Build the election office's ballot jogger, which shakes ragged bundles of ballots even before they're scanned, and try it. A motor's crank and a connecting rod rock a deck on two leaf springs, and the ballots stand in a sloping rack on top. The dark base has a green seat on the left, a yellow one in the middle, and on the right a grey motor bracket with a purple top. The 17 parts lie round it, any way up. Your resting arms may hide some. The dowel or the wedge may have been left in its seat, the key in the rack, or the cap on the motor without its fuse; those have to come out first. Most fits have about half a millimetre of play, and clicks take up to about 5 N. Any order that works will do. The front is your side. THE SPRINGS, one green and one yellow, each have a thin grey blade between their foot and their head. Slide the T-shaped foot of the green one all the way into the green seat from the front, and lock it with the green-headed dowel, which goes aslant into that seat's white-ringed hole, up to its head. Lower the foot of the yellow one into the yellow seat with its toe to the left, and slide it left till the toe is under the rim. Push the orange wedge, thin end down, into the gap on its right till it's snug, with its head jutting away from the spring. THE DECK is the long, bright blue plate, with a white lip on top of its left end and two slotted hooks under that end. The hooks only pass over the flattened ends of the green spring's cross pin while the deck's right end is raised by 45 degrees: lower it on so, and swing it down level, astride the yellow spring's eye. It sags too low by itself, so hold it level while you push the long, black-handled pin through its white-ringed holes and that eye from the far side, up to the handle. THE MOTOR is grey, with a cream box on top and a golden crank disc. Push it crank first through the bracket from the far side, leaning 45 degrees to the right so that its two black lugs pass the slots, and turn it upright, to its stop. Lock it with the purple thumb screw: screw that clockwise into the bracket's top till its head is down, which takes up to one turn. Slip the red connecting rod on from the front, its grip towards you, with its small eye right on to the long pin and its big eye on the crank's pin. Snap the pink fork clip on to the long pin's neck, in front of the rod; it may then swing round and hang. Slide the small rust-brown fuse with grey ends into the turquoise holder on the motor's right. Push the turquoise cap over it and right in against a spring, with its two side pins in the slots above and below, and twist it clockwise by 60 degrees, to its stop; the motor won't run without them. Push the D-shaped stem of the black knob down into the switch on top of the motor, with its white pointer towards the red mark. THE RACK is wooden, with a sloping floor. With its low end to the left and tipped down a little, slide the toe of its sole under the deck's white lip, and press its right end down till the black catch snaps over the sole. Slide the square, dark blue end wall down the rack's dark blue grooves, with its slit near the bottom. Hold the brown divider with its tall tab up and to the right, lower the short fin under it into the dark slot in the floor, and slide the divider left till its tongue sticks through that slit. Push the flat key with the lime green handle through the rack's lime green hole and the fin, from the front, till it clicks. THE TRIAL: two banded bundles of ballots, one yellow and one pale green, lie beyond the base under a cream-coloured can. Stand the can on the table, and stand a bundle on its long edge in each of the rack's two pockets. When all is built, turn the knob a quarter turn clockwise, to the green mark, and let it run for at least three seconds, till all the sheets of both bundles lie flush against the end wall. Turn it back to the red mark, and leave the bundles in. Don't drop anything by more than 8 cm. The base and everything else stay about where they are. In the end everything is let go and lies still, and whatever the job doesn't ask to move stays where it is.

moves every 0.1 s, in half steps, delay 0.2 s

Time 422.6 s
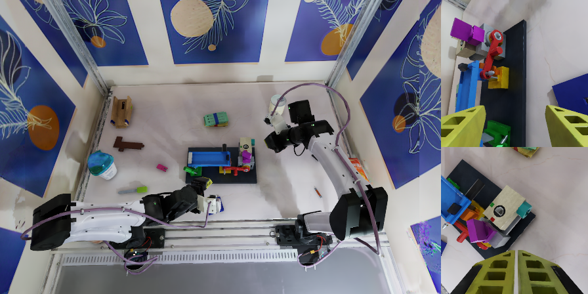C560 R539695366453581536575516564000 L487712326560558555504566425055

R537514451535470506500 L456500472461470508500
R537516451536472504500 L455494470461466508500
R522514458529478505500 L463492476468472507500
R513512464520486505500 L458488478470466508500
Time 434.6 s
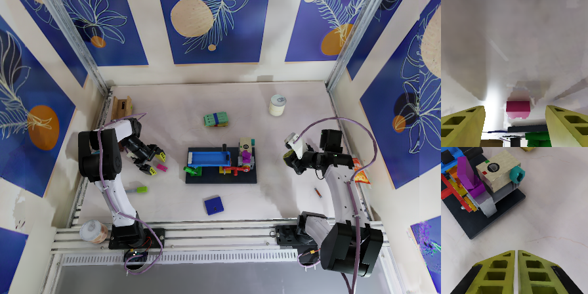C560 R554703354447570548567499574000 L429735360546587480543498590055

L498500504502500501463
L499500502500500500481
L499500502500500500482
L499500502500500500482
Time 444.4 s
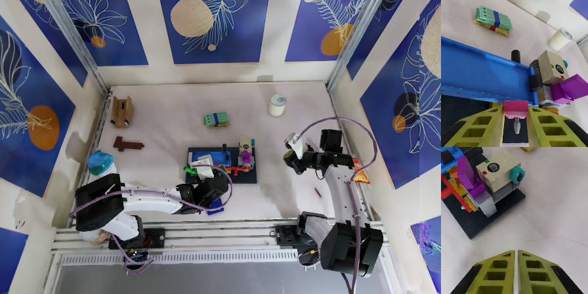C560 R554703354447570548567499574000 L493708349528543586587450497019

L504504502
L504504500
L502504501
L502504501
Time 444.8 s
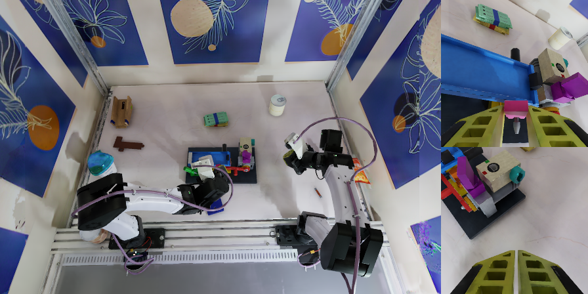C560 R554703354447570548567499574000 L494708349528543586587450497019

L502502501
L502502501
L502502501
L504502500
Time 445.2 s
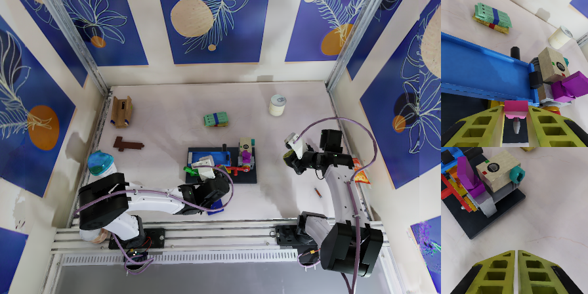C560 R554703354447570548567499574000 L494709349528543586587450497019

L504504500
L504504500
L502502501
L502500501
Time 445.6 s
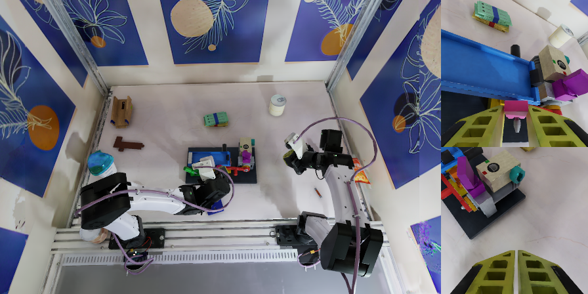C560 R554703354447570548567499574000 L494710348528544586587451497019

hold
hold
hold
hold
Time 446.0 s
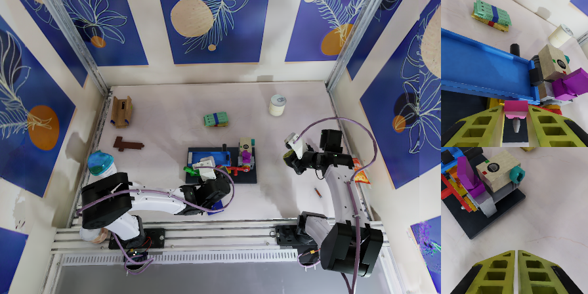C560 R554703354447570548567499574000 L495710348528544586587450497019

hold
L501500503
L502502501
L504504502
L504504502
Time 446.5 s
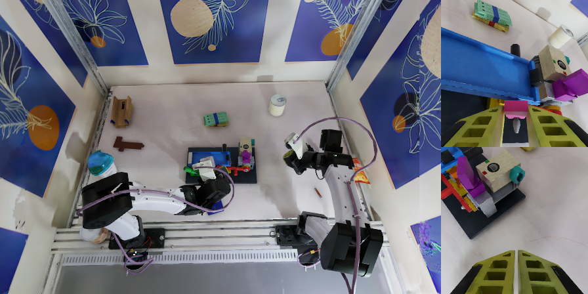C560 R554703354447570548567499574000 L495711349528543586587450497019

L506506501500498500490
L505508498
L506512496496500503490
L507518494494504504490
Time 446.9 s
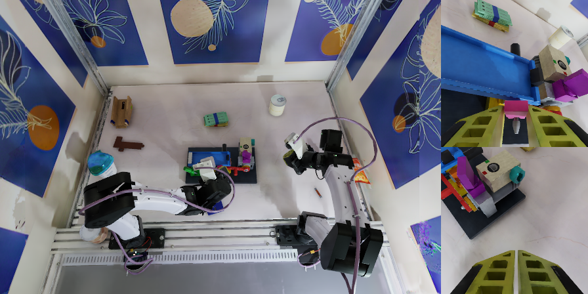C560 R554703354447570548567499574000 L495711349527542586586449498019

L509524491492508507490
L510528489489510508490
L510532485488512512490
L510530485489512510490
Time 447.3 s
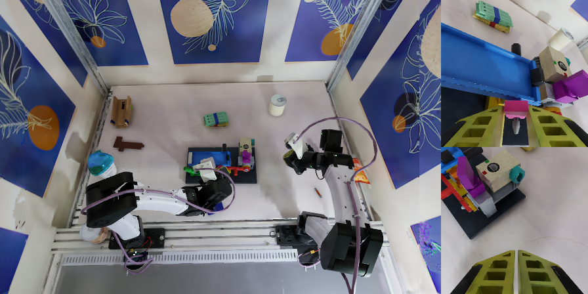C560 R554703354447570548567499574000 L495711349526542587586449499019

L506526487489510510490
L502520492491508509490
L502514496494504508490
L500508500496502505490
L497500505498500504490
L497500505
L497498505499498502490
L499498506
L499498506
L499498506
L499498506
L499498506
L499498506
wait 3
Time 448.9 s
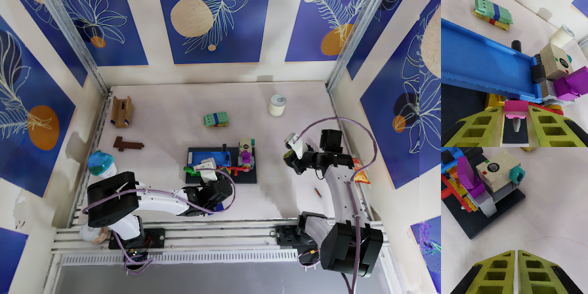C560 R554703354447570548567499574000 L496712348527543586586449499019

hold
hold
hold
hold
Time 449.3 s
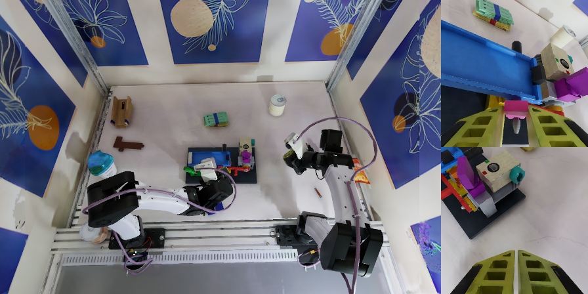C560 R554703354447570548567499574000 L496712349526543586586450499019

L501500498500502500526
L502500496501500498526
L499500493501500498522
L495502491
L487500481499496502500
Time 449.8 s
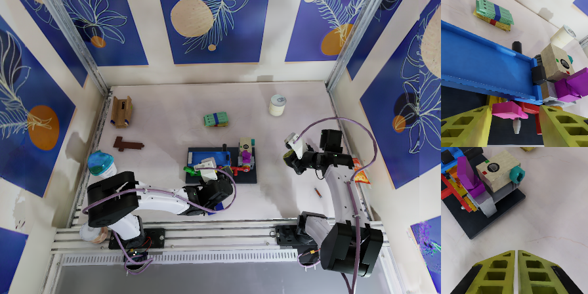C560 R554703354447570548567499574000 L496712349526543586586450499044

L479498470
L477490460
L480478459
L479472466
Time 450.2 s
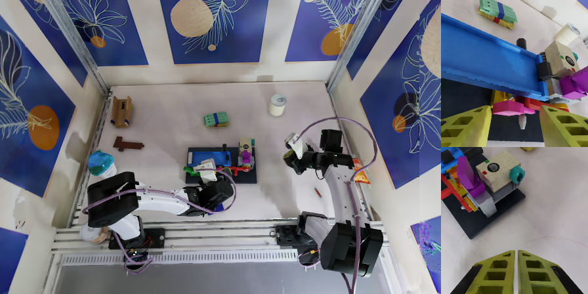C560 R554703354447570548567499574000 L495714347524545586588452500044

L478476472504496497500
L481484480
L489480477504498497500
L495474473503502493500
